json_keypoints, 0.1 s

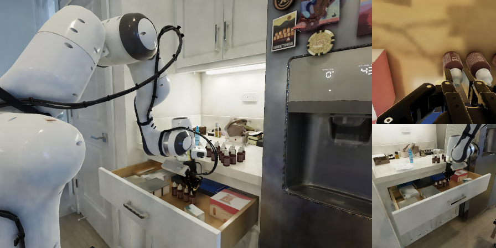R 616 -90 -130, 19 -9 -98, 39 92 -1, 19. Camera -183 -369 278, 93 36 -12, 36 -93 0
{"arm": {"points": [593.8, -79.3, -12.2, 608.6, -107.7, -129.5, 623.6, -71.9, -129.8]}}

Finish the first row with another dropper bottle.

{"arm": {"points": [593.9, -79.4, -12.2, 611.7, -100.5, -129.5, 620.7, -79.0, -129.7]}}
